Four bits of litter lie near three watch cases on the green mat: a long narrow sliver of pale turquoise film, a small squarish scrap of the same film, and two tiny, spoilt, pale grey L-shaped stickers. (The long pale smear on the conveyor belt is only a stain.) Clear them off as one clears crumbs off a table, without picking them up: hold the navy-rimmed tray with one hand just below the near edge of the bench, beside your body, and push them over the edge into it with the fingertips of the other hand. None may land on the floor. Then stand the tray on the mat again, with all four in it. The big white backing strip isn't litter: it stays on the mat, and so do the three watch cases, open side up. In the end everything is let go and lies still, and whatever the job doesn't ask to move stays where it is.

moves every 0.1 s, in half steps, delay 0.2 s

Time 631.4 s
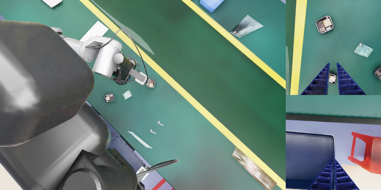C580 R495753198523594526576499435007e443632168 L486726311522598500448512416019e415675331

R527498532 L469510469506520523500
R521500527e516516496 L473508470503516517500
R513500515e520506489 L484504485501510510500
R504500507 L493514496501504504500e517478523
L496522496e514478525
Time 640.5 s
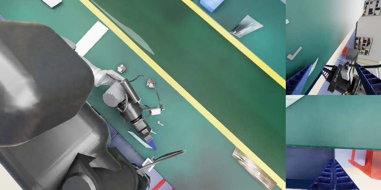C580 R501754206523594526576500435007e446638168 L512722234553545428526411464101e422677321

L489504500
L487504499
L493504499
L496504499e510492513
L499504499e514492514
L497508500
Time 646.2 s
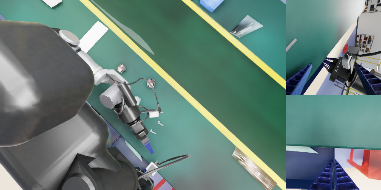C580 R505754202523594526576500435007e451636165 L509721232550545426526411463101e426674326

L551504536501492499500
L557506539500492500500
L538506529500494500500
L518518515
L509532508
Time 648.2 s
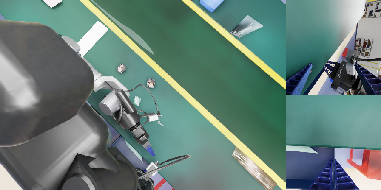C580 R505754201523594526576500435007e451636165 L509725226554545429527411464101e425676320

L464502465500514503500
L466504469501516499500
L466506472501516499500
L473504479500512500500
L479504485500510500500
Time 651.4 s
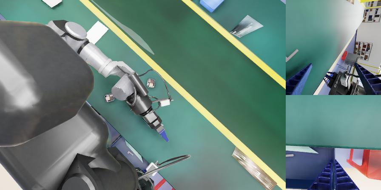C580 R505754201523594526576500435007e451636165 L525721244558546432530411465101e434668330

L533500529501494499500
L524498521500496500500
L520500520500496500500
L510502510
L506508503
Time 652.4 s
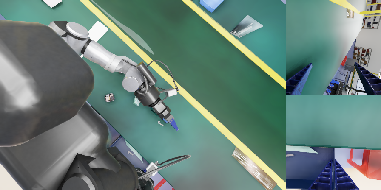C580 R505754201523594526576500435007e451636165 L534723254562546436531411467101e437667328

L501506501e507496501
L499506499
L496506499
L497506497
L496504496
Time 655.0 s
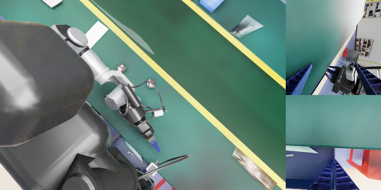C580 R505754201523594526576500435007e451636165 L514725231554545429527411464101e433670326

L500500500500500500500
L500500500
L506506508
L506502506
L506502506e501500501
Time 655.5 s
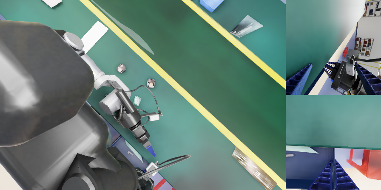C580 R505754201523594526576500435007e451636165 L511725228554545429527411464101e429674323

hold
L503500503
L503500506
L503502506
L504500504
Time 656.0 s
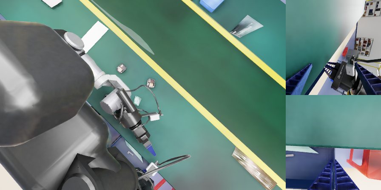C580 R505754201523594526576500435007e451636165 L511725228554545429526411464101e429674323

L496502496503498500500
L489502489
L479500479
L477502478
L474502475499502501500
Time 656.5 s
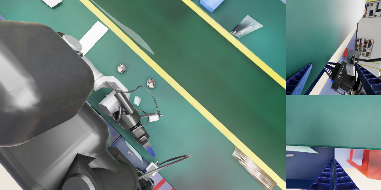C580 R505754201523594526576500435007e451636165 L510725227555546430526411463101e426675321

L472502472500504503500
L467502471501510501500
L467502471500514500500
L470502473500516500500
L473502476500514500500
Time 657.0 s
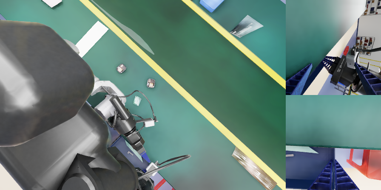C580 R505754201523594526576500435007e451636165 L504725221552546428525411462101e424677319

L476502479500512500500
L479504482500510500500
L487498490503506500500
L491490494
L500476503
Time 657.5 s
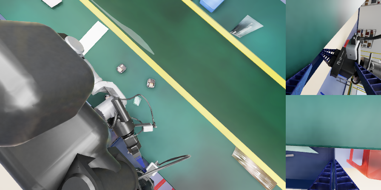C580 R505754201523594526576500435007e451636165 L499725217545546423521411459101e428675321

L510464513
L509474508
L504488501
L501496499e507494504
L501496499
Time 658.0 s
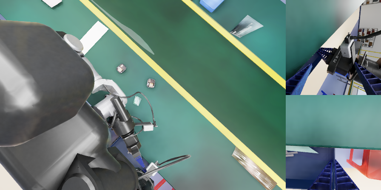C580 R505754201523594526576500435007e451636165 L499721218544547423522412458101e428675322

L496500496
L494500497
L496500499
hold
hold
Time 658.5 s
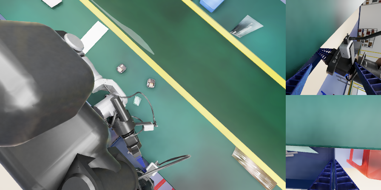C580 R505754201523594526576500435007e451636165 L500721218544547423521412458101e428674323

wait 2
L506492500497498500500e497500500
L523476511490490499500e482510496
L547456532484478496500e458520489
L570444563483466494500e435528481
L576448597483458494500e418530472
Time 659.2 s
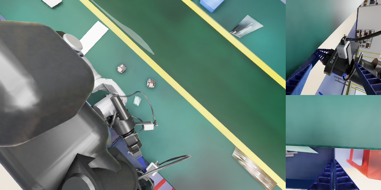C580 R505754201523594526576500435007e451636165 L502718219547543423522410463101e425675322

L570466637486450497500e405528465
L552494672492446500500e397520460
L525520694499446504500e394512457
L493544701504448510500e396502454
L464554690509452511500e404494455
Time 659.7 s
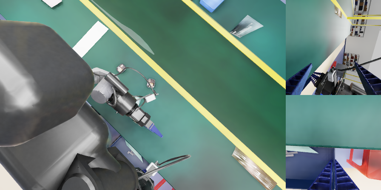C580 R505754201523594526576500435007e451636165 L517710251576534444530406484101e403681314

L444558664513460513500e418488461
L444548625511472511500e439488468
L462528578506484508500e466492480
L485512535501492504500e487496493
L496502513
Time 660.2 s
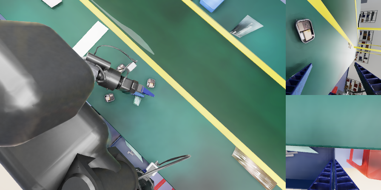C580 R505754201523594526576500435007e451636165 L507723291586545476544411488101e383680304

L499502507
L500502506
L500502506
L500502506
L500502506
L500502506
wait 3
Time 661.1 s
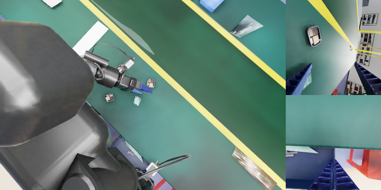C580 R505754201523594526576500435007e451636165 L506723293586545477544411489101e381680304

L500502500
L500504500
L499504499
L499506499
L500506497
L500506497e500498520
L500504494e499498521
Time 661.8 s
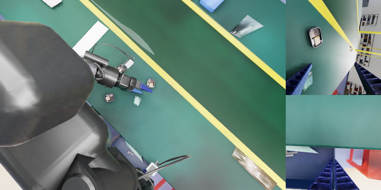C580 R505754201523594526576500435007e451636165 L506724294586545478544411489101e381680304

L499506490
L499506490
L499506493
L499506493
L497508492
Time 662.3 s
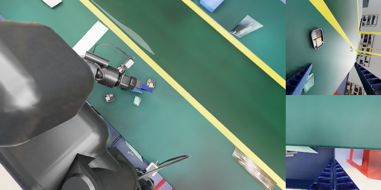C580 R505754201523594526576500435007e451636165 L507725294586545478544411489101e382680307

L500500500500500500500
hold
hold
hold
R490500510 L498502484
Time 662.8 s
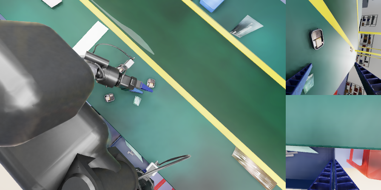C580 R505754201523594526576500435007e451637165 L507725294587545478544411489101e382680306

R480500520 L496502470501502501500
R470498530 L494502455
R468498530 L494502446
R468500530 L493502442e496500476
R469500528 L494502441e496498479
R476500521e496498501 L494502435499510501500
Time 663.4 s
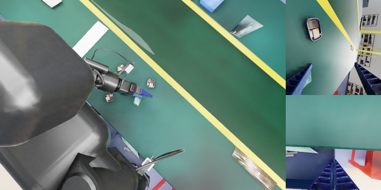C580 R500754207524594525576499435007e445638168 L506725287587545479544411488101e381680301

R477502520504500507494e508496491 L492502431497514500500
R477502520504500507494 L493502434500518500500
R476502519504500507494 L491502432500520500500
R476502519506500506494 L488502435500522500500
R476504519506500506494 L487502436499522501500
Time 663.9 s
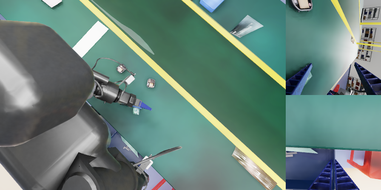C580 R500753207525594524576496435008e444638169 L505725271584545470542411484101e382680300

R475504517504502507494 L485502438499524501500
R475504517504502507494 L481502436500524500500e517502537
R476504519504502507494e511496491 L480502441501522501500
R476504519503500506494e511496491 L478502442500522500500
R477504520503498506494 L476502442500524500500
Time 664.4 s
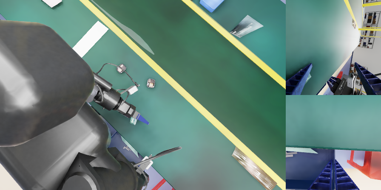C580 R500753207525594524576497435007e444637169 L502725258577545455539411477101e385681306

R476502519504500507494 L474504444500524500500
R476502519504500507494 L471502441500526500500
R476502519506500506494 L469504444501526501500
R476504519506502506494 L464502445501526501500
R475504517504502507494 L461502445500526500500
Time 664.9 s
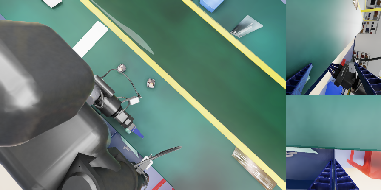C580 R500753207525594524576496435007e446637168 L497725245567545441534411470101e391681312

R475504517504502507494 L464504451500524500500e527498530
R476504519503502506494 L466506458501522501500e528496528
R476504519503500506494 L469502466500520500500
R476502519504500507494e506498494 L472502472500516500500
R476502519504500507494 L477506480501512501500
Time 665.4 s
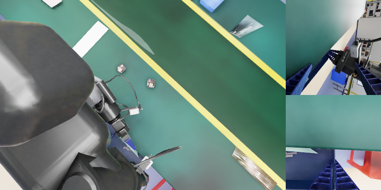C580 R500753207526594524576496435008e446637168 L489725233553545428527411464101e397681317

R477502520504500507494 L479504479501510501500
R477504520506500506494 L486496486500508500500
R477502520506500506494 L490488490
R476504519504502507494 L501470513
R475504517503502506494 L512456531
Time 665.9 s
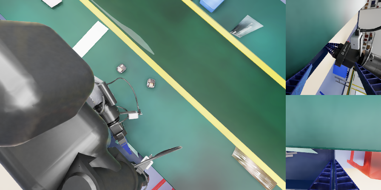C580 R500753207525594524576496435007e447637167 L485725230547545425524411462101e399680319

R476502519503502506494 L523448545
R476502519504500507494 L520452539
R476502519504500507494 L516462532
R476502519506502506494 L510474524
R476502519506502506494 L507478518
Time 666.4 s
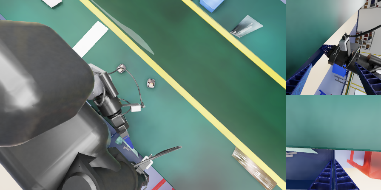C580 R500753207525594524576496435008e446637167 L489714237547545424524411461101e401678325

R476504519504502507494 L504478516
R476504519504500507494 L503480514
R476504519504500507494 L503484511
R475504517504500507494 L504488510
R475504517503502506494 L503488508
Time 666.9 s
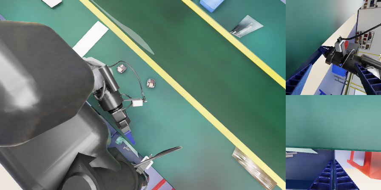C580 R500753207525594524576496435008e447637167 L490709242547545424524411461101e402677329

R475504517503502506494 L501488510
R476502519506500506494e504498496 L501488510
R476502519506500506494e506496494 L501490507
R475504517504502507494 L501496504
R473504516504502507494
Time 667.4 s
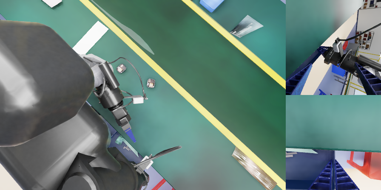C580 R500753208525594524576496435008e447637167 L491705244547545424524411461101e402676330

R475504517504500507494
R475504517504500507494
R475504517504502507494
R475504517503502506494
R475504517503502506494
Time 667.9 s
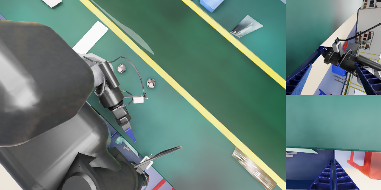C580 R500753208525594525576496435007e447636167 L491705244547545424524411461101e403676331

R475502517504500507494
R475502517504500507494
R476502519504502507494
R476502519504502507494
R476502519506500506494
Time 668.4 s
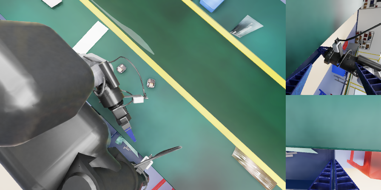C580 R500753207525594524576496435008e447636167 L491705244547545424524411461101e403676331

R476502519506500506494
R475504517504502507494
R475504517503502506494
R475504517503502506494
R475504517504500507494
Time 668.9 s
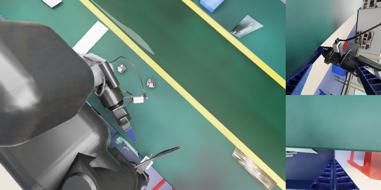C580 R500753207525594524576496435008e447636167 L491705244547545424524411461101e403676331

R475502517504500507494
R476502519504502507494
R476504519504502507494
R476504519504500507494
R476502519504500507494
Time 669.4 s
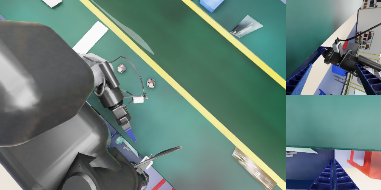C580 R500753207525594524576496435007e447636167 L491705244547545424524411461101e403676331

R476502519506502506494
R476502519504502504494
R475504517503502506494
R476504519504500507494
R476502519504500507494
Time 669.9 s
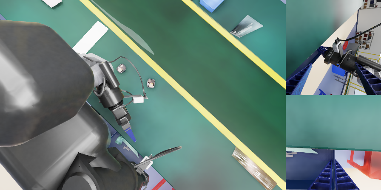C580 R500753207526594524576496435008e447636167 L491705244547545424524411461101e403676331

R476502519504500507494
R476504519504502507494
R476504519504502507494
R476502519504502507494
R476502519506502506494
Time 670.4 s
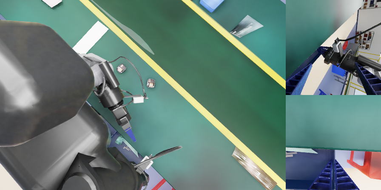C580 R500753207525594524576496435008e447636167 L491705244547545424524411461101e403676331

R476502519506500506494
R475504517504500507494
R475504517503502506494
R475504517503502506494
R475502517504500507494
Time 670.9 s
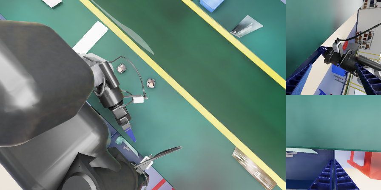C580 R500753207525594524576496435008e447636167 L491705244547545424524411461101e403676331

R475502517504500507494
R476502519504502507494
R476504519504502507494
R476504519506500506494
R476502519506500506494
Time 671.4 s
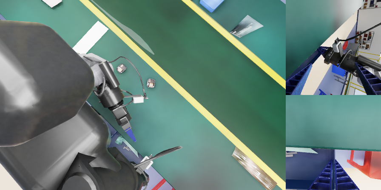C580 R500753207525594524576496435007e447636167 L491705244547545424524411461101e403676331

R476502519503502506494
R475502517503502506494
R475502517504502507494
R476502519504502507494
R476504519504502507494
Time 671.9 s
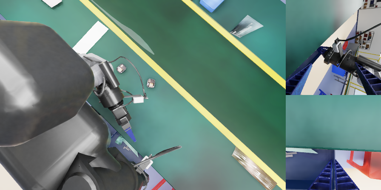C580 R500753207525594524576496435008e447637167 L491705244547545424524411461101e403676331

R476504519504500507494
R476502519506500506494
R476502519506502506494
R475504517504502507494
R475504517504502507494
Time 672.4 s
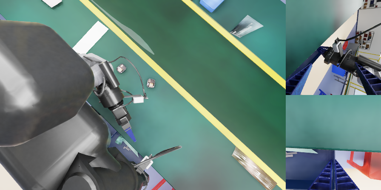C580 R500753208525594524576496435008e448636167 L491705244547545424524411461101e402676331

R475504517504502507494
R491504497504502507494 L507496527500492500500
R508504477504502507494 L513492555500486500500
R514502463 L517490568500482500500
R515500453 L519488566500482500500
R507500456 L515490559500486500500
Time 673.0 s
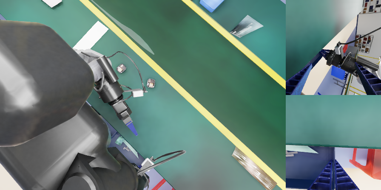C580 R500754205522594527575501434007e452635164 L493704252552546428526411463101e400675333

R491500455 L516490561500486500500
R480498455 L517490565500484500500
R470500456 L516490564500484500500
R483476472 L516490564500484500500
R491452483 L517488565499484499500
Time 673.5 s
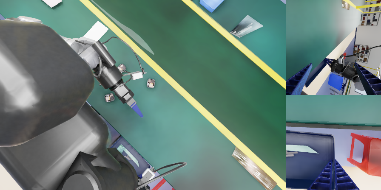C580 R500753195523594527575500434007e457628159 L497702269561546436532411467101e394671338

R500444492 L516490564499484499500
R500440494 L515494565500484500500
R501434496 L516492566500482500500
R503444497 L515492556500486500500
R514446511 L510494544500490500500
